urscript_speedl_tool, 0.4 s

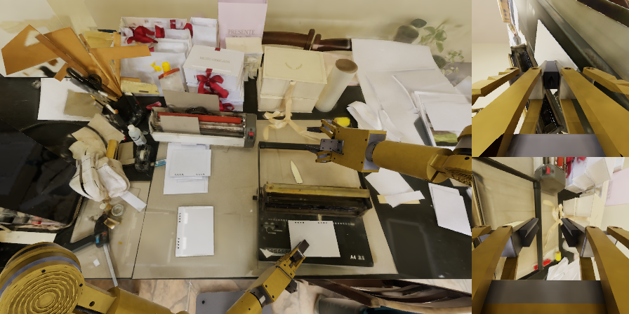R 243 497 335, -16 76 63, 3 -64 77, 43. L 225 655 53, 69 51 51, -43 86 -28, 0. Camera 703, 3 88 48, 100 -4 0

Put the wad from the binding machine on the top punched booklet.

speedl(in_tool([0.000, 0.000, 0.000, 0.00, 0.00, 0.00]), a=5) # right
rq_move(130) # right
speedl(in_tool([0.025, 0.019, -0.030, 0.00, 0.00, -0.01]), a=5) # left
rq_move(255) # left
